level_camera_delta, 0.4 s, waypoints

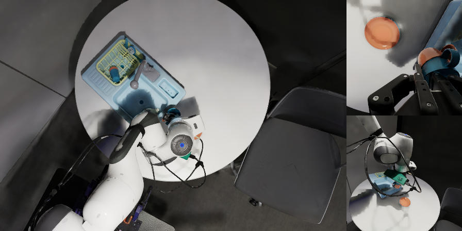R 21 1320 151, -2 93 36, -91 -16 38, 9. Camera 1480, 0 99 12, 100 0 0

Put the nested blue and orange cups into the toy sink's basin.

R370484554498474500491
